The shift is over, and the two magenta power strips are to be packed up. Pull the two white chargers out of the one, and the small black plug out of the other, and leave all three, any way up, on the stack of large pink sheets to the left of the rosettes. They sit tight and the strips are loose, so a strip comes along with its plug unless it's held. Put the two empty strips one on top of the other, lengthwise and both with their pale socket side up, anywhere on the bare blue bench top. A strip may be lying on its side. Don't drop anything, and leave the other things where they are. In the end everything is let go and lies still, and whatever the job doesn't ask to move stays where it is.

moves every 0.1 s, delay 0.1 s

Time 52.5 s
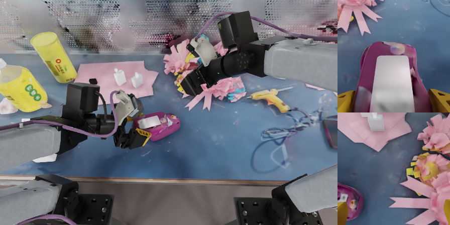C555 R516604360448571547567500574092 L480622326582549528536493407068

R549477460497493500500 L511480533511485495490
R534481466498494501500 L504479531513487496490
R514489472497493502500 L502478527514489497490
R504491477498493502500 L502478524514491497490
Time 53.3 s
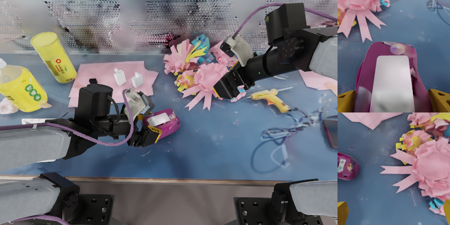C555 R534599352449574544565499576092 L485621330581547536545491411068

R499488488500497503500 L501485514510496498490
R499492492 L501486511508497498490
R499496496 L501489507506499498490
R500498500 L502492504504500498490
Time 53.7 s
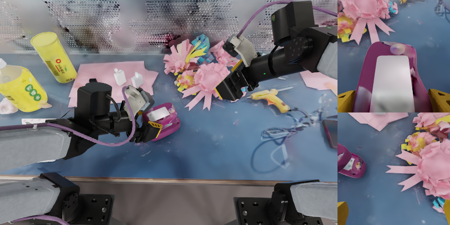C555 R534597349446573543563501577092 L484619333579545541548497412068

R500498502 L501494502
R501497503 L501496501
R500497503
R500497503
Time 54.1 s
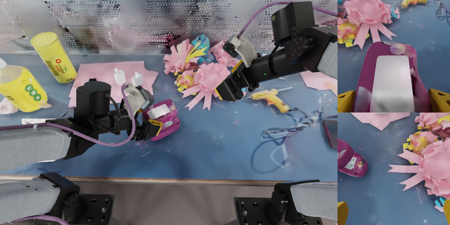C555 R534597348446573542563502578092 L485617334580542543548499412068

R500499502
hold
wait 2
L502495506505499498490
L505490513510498495490
